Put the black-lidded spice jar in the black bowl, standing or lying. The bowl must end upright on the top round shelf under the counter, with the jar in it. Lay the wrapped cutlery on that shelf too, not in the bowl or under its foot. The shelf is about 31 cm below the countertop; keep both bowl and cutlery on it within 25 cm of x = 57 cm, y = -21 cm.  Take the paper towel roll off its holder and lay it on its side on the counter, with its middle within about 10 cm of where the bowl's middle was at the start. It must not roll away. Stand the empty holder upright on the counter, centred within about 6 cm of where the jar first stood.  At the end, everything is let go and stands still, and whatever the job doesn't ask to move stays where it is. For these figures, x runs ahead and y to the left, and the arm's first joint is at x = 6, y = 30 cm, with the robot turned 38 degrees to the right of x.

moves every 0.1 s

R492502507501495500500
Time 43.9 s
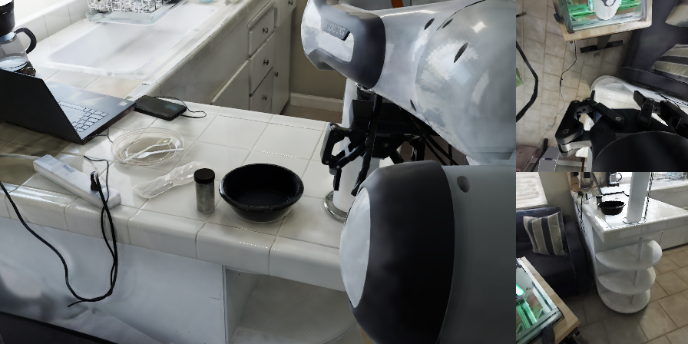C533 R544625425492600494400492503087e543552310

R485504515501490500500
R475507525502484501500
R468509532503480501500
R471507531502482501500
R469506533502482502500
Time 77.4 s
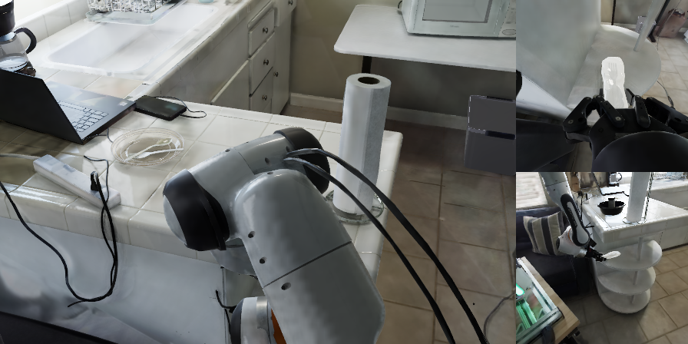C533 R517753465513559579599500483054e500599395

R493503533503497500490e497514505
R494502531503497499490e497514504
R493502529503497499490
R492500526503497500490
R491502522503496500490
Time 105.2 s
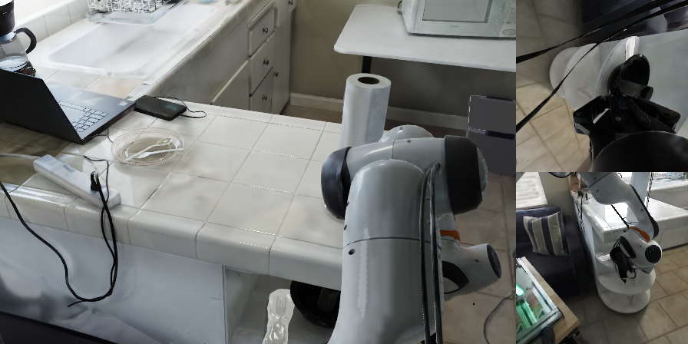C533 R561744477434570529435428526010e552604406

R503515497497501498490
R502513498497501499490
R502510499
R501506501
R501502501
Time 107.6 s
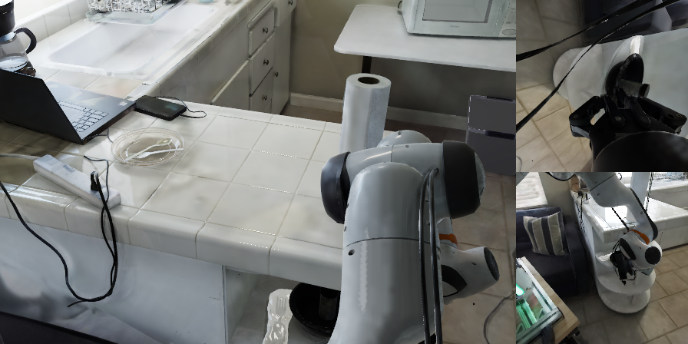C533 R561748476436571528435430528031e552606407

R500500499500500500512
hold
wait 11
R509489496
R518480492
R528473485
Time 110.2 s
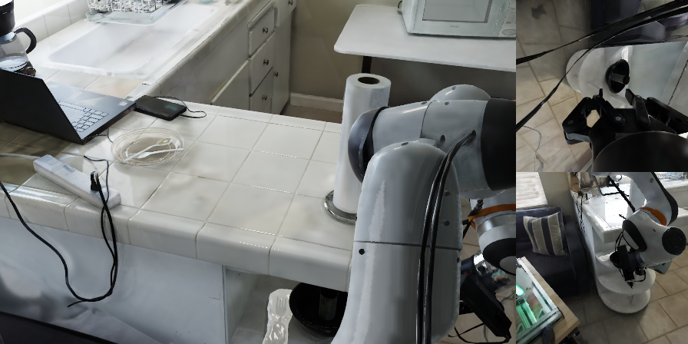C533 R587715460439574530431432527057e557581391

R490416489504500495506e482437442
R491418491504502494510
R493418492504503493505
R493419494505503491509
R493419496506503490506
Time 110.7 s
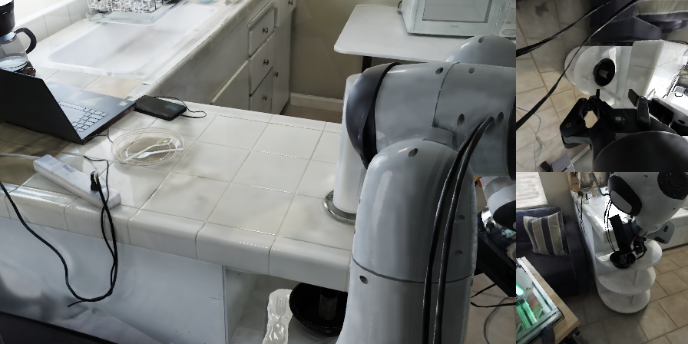C533 R585686457445576533426437523070e552562370

R491419500507503489508
R490418503508504489500
R488418506509504488506
R487418509511504487500
R486419512512504486505
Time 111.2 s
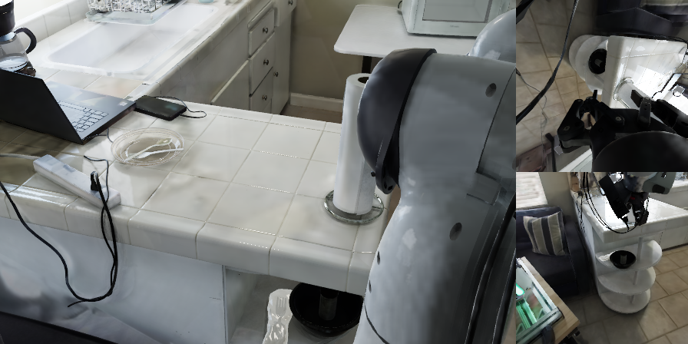C533 R582657459458581541417448518079e550552343

R484420515513504486500
R483422519513505484500
R483424522514505483500
R484426524514505482500
R485428525514504482500
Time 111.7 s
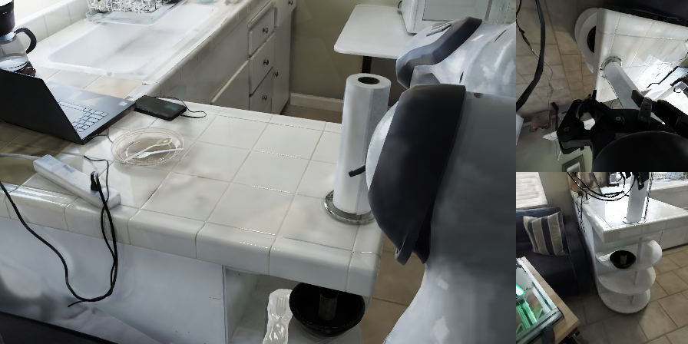C533 R574628467478580556407465513081e548551323

R487430526514504482500
R487431528514504482500
R484438536513505481505
R481444546513505481505
R480464552511504485505
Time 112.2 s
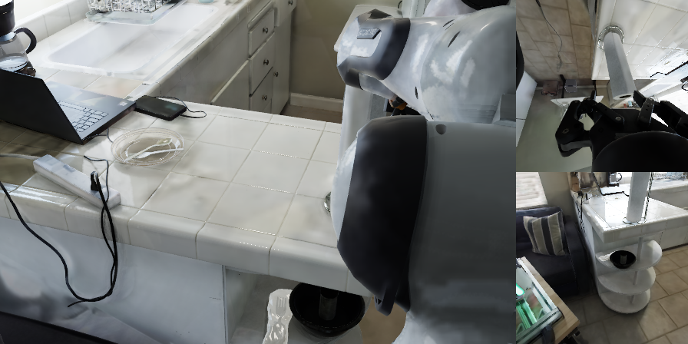C533 R566604476500571570401488512086e542551318

R482483554508503490500
R489498552505503493500
R496503545503503496500
R498504541503503497500
R499503537503502498500
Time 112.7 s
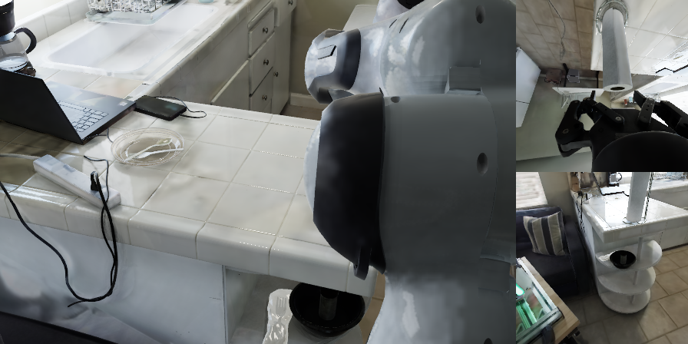C533 R560602487507566574401497512086e539550326

R498502533502502499500
R498502530502502499500
R499501528
R500500525
R501500523
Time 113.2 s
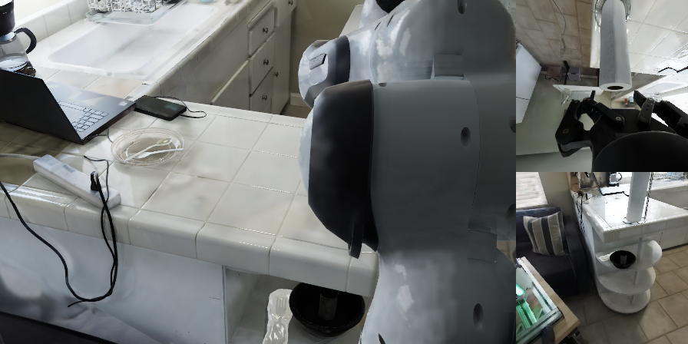C533 R557604493510565575401500513086e538550332

R501500523502502501500
R500500523
R500501523502502500500
R501501520
R502500518
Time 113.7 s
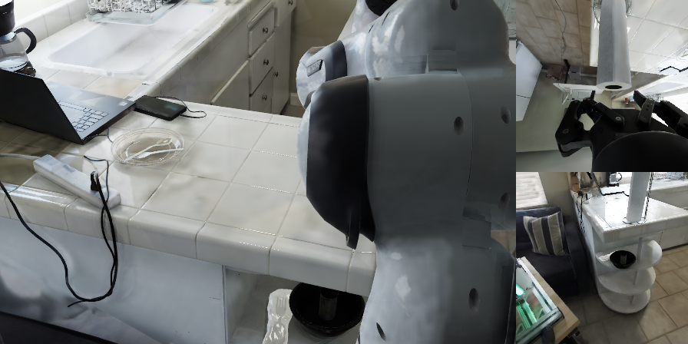C533 R556604496511564576401501513086e538550335

R503499516
R504498515
R504498514
R504499514
R503500513
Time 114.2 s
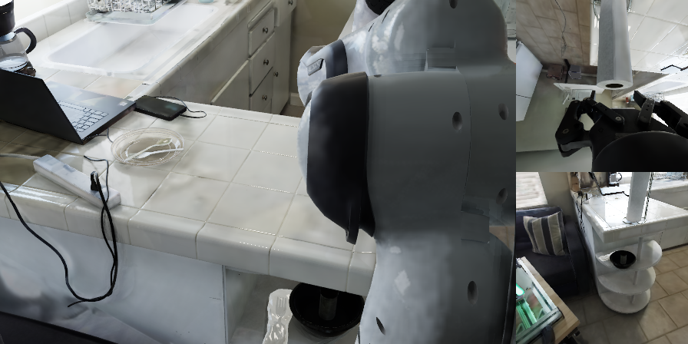C533 R557604498511564576401500514086e538550336

R502500510
R501500506
R500500502
hold
R499499497
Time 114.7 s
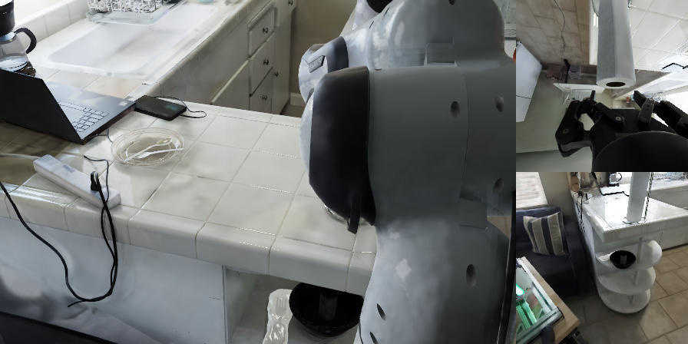C533 R557604501511563577401499515086e539550339

R499499497
R500499497
R500499497
R500499497
R500499497
R500500497
R500500497
R500501497
R500502497
R500502497
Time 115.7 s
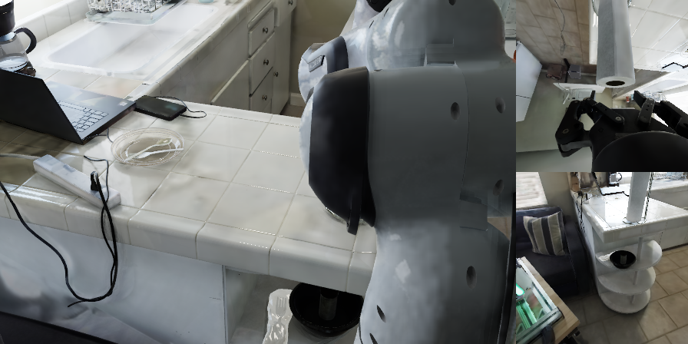C533 R557604501511563577401499515086e539550339

R500502498
R500501498
hold
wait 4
R500503501
R500506502
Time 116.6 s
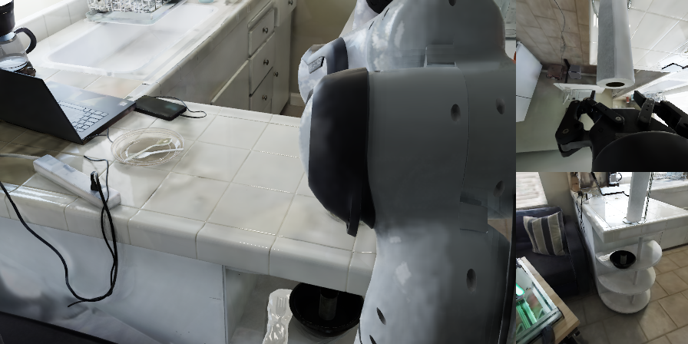C533 R557604500511563577401499515086e539550338

R499509502
R499510502
R499509503
R499509504
R499509504
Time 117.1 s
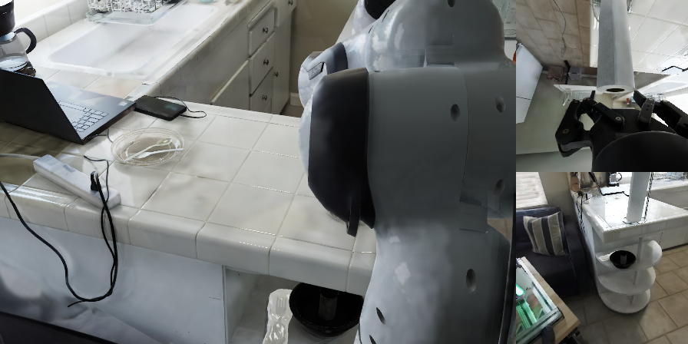C533 R557607499511564576401500515086e539550338

R500508505
R500509505
R500511505
R499510506
R499510506
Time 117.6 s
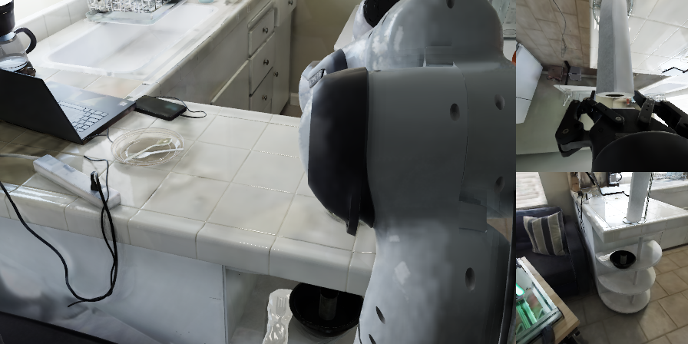C533 R557610498511564576401500515086e539550338

R499510507
R499509507
R500510507
R500510506
R499509506
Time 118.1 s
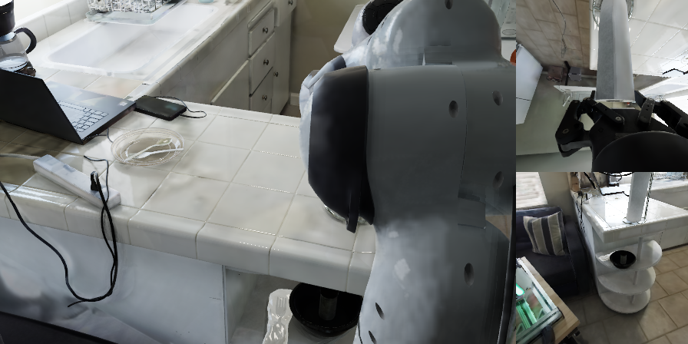C533 R557613498511564576401500515086e539550339

R499510506
R499510506
R499508507
R499506507
R499503507
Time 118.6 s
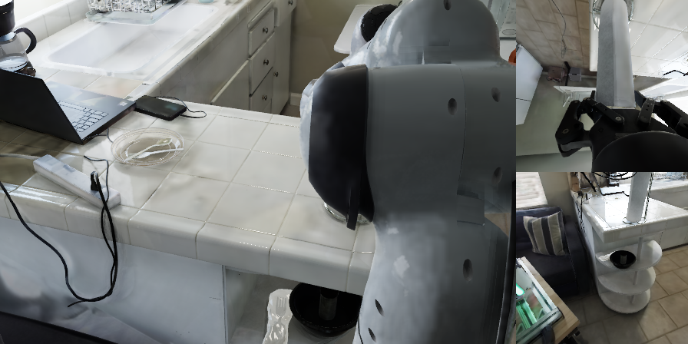C533 R557616498512564576401500515086e539550340

R499502507
R500501507
R500501507
R500502506
R500501505
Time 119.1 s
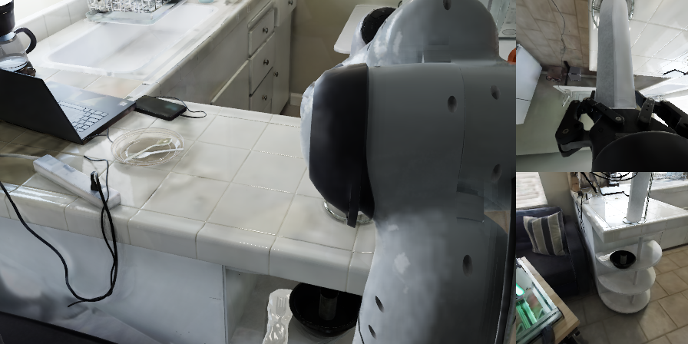C533 R557616499511564576401500515086e539550341

R500500504
R500498503
R500497502
R500498502
hold
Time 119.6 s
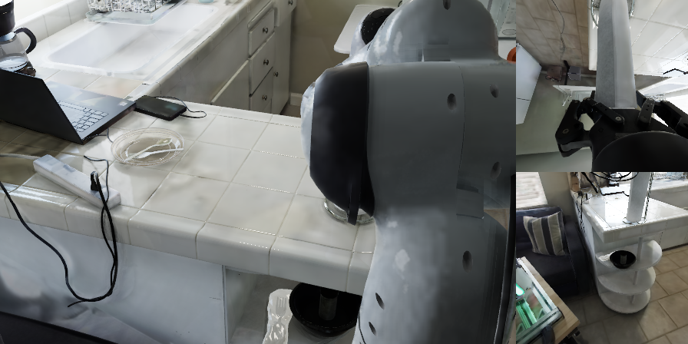C533 R557616500511563577401499515086e539550342

hold
hold
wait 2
R500500499499500500460
R500500499499500500460
R500500499499500500460
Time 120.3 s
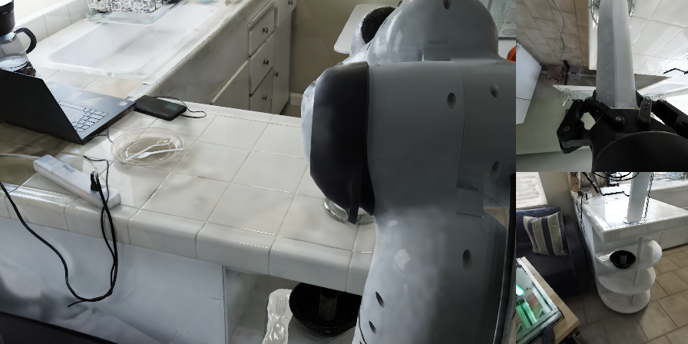C533 R557616500511563577401499515080e539550342

R500502498499500500460
R500502498499500500460
R500502498499500500460
R500502498
R500501498
R500501498
R499501498
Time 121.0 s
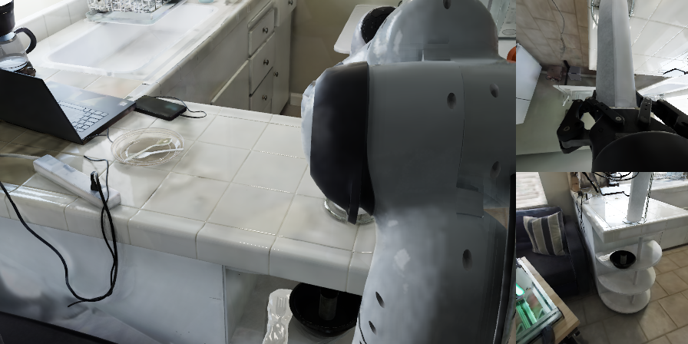C533 R557616500511563577401499515080e539550342

R499501498
R499501498
R499501498
R499501498
R499501498
R499501499
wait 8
R500488499
R500474499
R500451500
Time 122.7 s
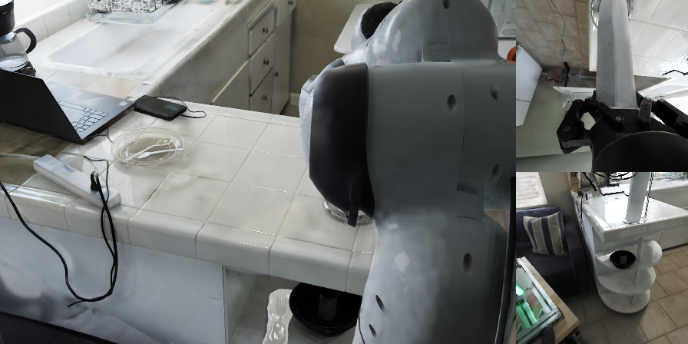C533 R557615499511565575401499515080e539550341

R501428502
R503410503503500500490
R504427504504500500490
R504427504504500500490
R505426506503500499490
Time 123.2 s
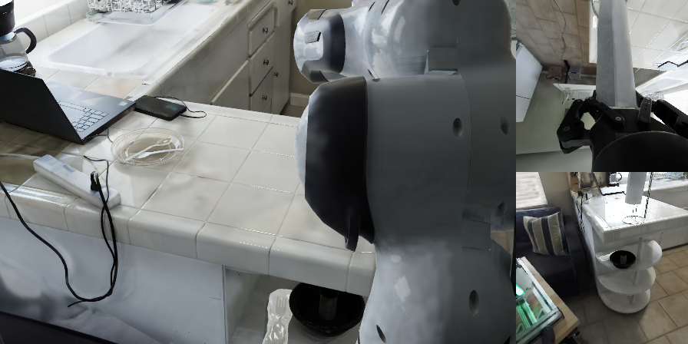C533 R555592498510566575401499514080e538550334

R506417508
R506407508503500499490
R507428508503500500490
R507428509503500500490
R508427510503500500490
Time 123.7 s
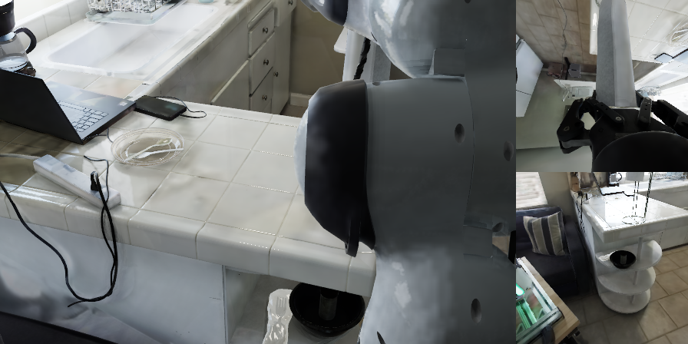C533 R555568497510566575401499514080e537550333

R508416511503501500490
R508412513504501500490
R509413515504501500490
R506421516503499498490
R503427517502497496490
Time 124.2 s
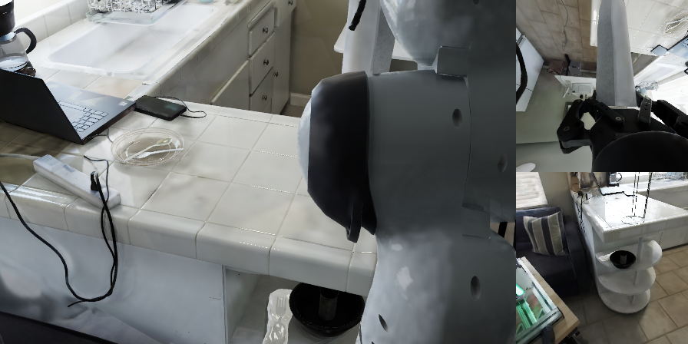C533 R554541495509566575401500513080e538550337

R492450515501491491490
R483470513500487487490
R476487510499484483490
R473494506499482482490
R473495503499482481490
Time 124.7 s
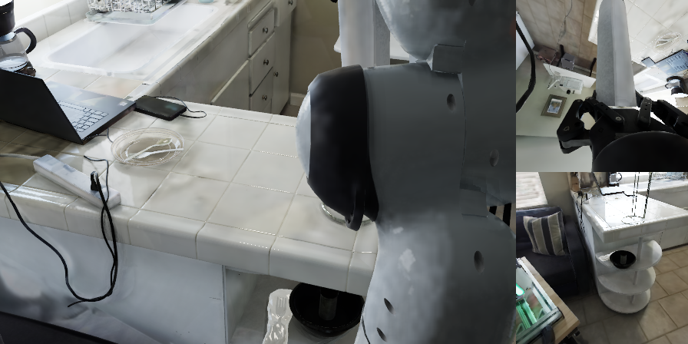C533 R542535495504568573402515491080e538550342

R475496501499482480490
R475496498499482479490
R475496497499482479490
R475496495499483479490
R476496495500483479490
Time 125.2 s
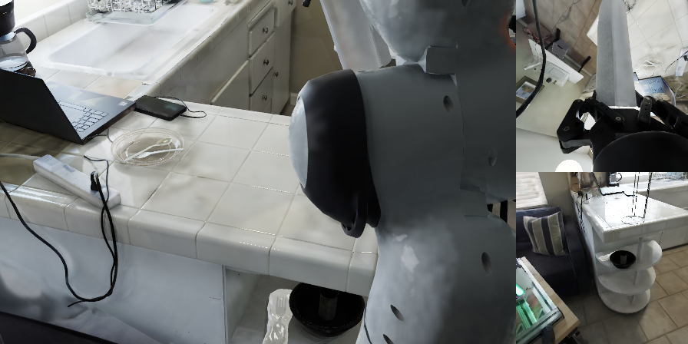C533 R527538492500572569414535463080e537550342

R476496496500483479490
R477497496500482479490
R477497496499482479490
R476497497500482479490
R477497498500483479490
